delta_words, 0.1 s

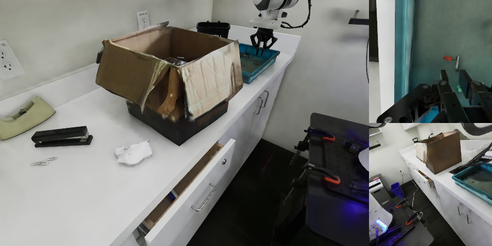R 401 375 1019, 0 100 -1, -83 0 55, 22. Camera 439, -1 64 76, 100 1 0

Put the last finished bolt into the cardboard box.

R left 8 down 31 away 19 tipaway 1 ccw 2 close 1
